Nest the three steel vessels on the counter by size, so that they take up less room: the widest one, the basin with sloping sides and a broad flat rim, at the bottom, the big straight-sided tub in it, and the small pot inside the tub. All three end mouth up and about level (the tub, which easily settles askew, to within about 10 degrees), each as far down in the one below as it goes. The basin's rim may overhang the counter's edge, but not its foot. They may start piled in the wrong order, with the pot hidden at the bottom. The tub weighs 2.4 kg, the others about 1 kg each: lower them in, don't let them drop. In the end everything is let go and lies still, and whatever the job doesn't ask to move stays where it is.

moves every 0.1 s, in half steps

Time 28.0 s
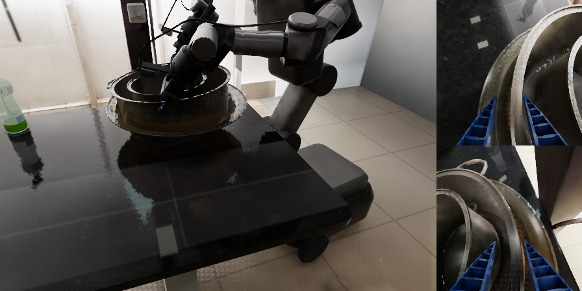C533 R445605573443576469491532594042e497521651 L452606463441580512496483598042e557548459

R517520504502500494505 L506516516499504497500
R517520506502500494500 L506514520
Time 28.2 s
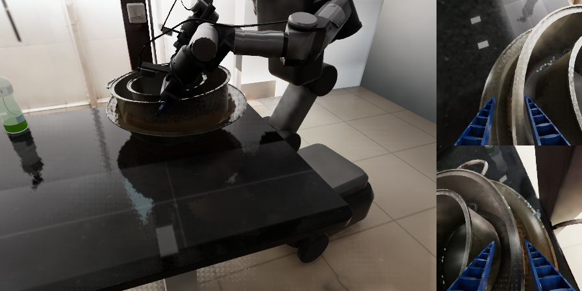C533 R445605573443576469491532594044e497521651 L452606463441580512496483598044e557548459

R517520506502500494500 L507516519499504497500
R516518505502500494500 L504514512
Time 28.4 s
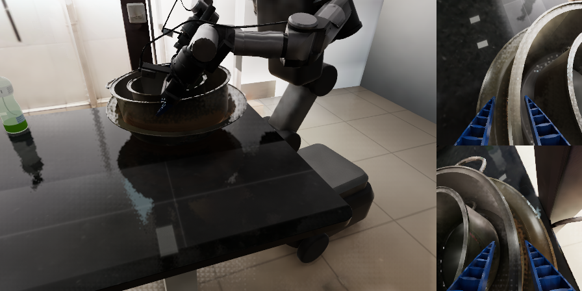C533 R446607573444577470492532595044e497521652 L453607465441580512497483598044e558548459

R511510502 L503508509
R507506500 L502504504
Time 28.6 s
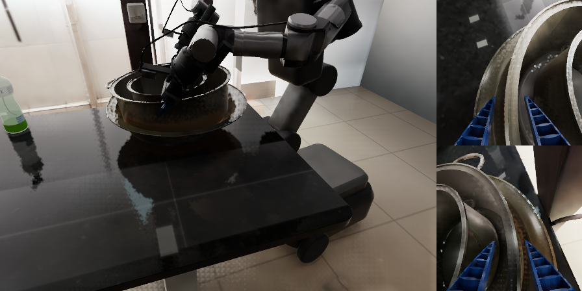C533 R447607573445577470492531595044e497522652 L453608465442580513498483598044e557548459

R504504501e501510503
Re501510503
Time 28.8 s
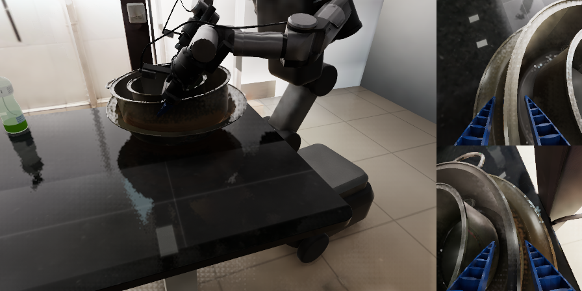C533 R447608573445578470492531595044e497522652 L453608465442580513498483598044e557548459

hold
hold
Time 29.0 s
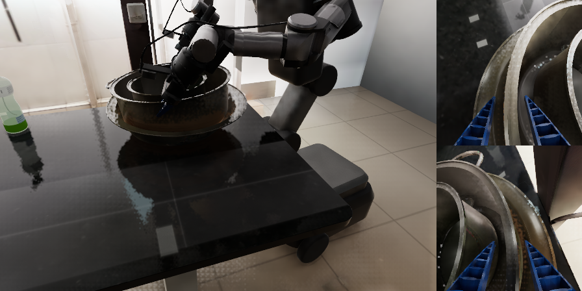C533 R448608574445578470492531595044e497523652 L453608465442580513498483598044e557548459

hold
hold
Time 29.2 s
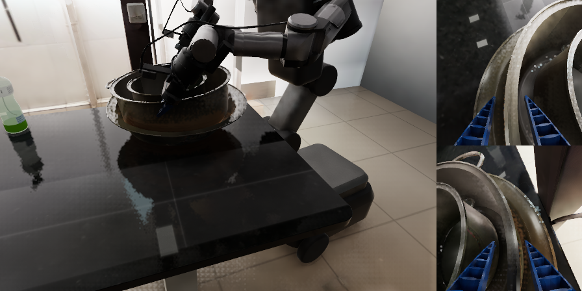C533 R448608573445578470492531595044e497523652 L453608465442580513498483598044e557548459

hold
hold
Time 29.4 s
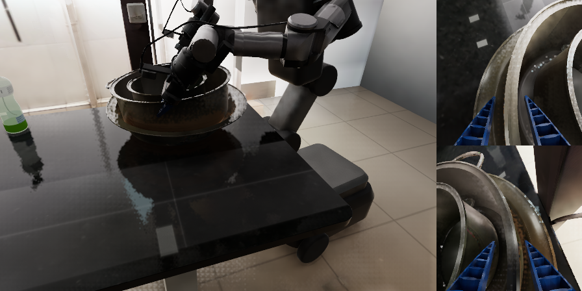C533 R448608573445578470492531595044e498522652 L453608465442580513498483598044e558548459

R512480508 L514480497
R526460515 L528460494
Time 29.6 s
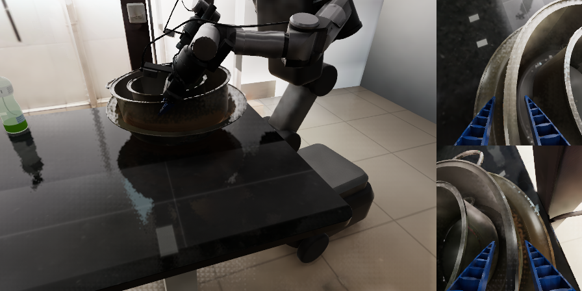C533 R449607574446578470492531595044e498522653 L454607465442581513498483598044e558548458

R529436519 L533436490
R528422516 L532424495
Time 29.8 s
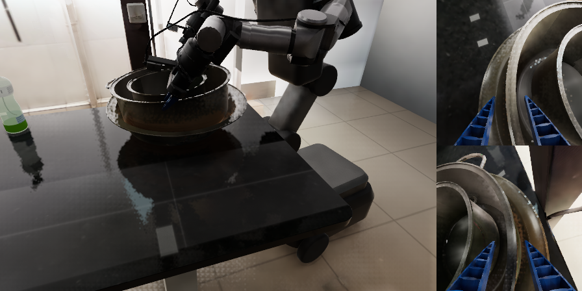C533 R454600577446579470493531595044e503517656 L459600464443581512497483599044e563544454

R515412510 L519412496
R507408504 L511410498
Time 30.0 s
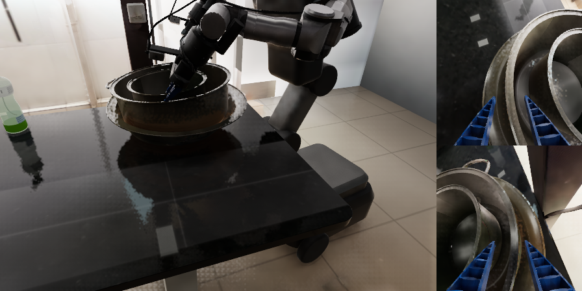C533 R455594577446579470493531595044e506513657 L461594463443581512497483599044e564542453

R501418503 L504420501
R499432502 L504434501
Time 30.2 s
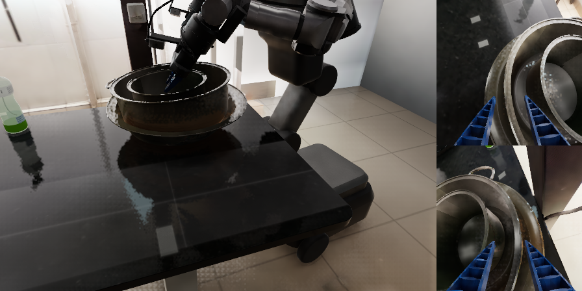C533 R456586578446579470492531595044e510510659 L461586463442581512497483599044e565538452

R497462501 L501462503
R496484499 L499484502
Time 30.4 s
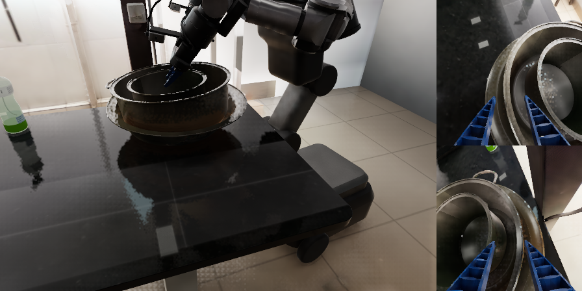C533 R456582578445578470492531595044e511509660 L462581463442581512498483599044e565536452

R497496501 L499498502
hold
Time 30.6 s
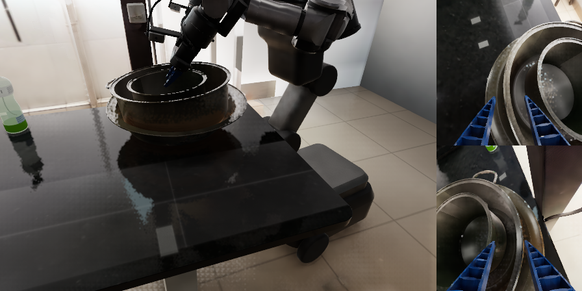C533 R456582578445578470492531595044e511509660 L462581463442581512497483599044e565536452

hold
R497496501 L498498503
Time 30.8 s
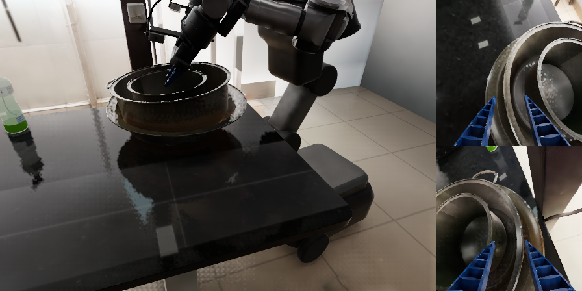C533 R456581578445578470492531595044e511509660 L462581463442581512497483599044e565536452

L499498502
hold
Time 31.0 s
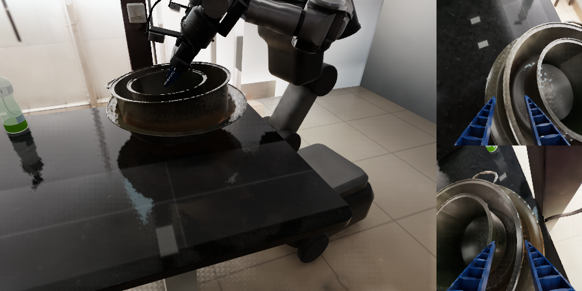C533 R456581578445578470492531595044e511509660 L462581463442580512497483598044e565536452

hold
hold
